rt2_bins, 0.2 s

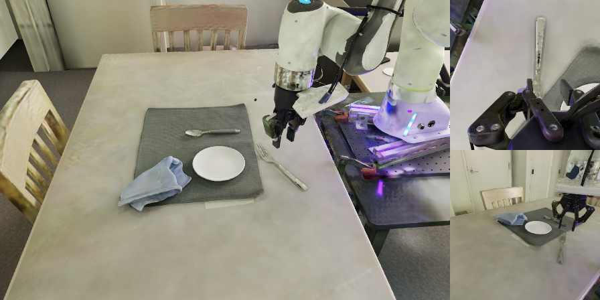R 371 128 101, 2 -1 -100, 86 51 1, 45. Camera 576 875 689, -6 -77 -63, -100 7 0

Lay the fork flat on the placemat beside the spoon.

0 127 131 108 127 128 128 169
